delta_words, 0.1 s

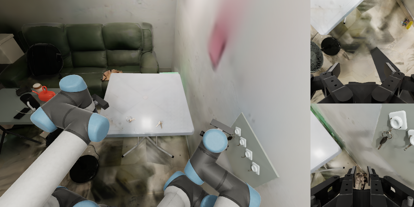R 299 663 368, 35 82 45, 79 0 -61, 21. L -281 602 390, -1 100 1, 79 1 -61, 85. Camera 975, 0 73 68, 100 -1 0

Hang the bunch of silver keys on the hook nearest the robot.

R right 10 up 1 near 14 cw 4 tipleft 1 close 21 L open 1
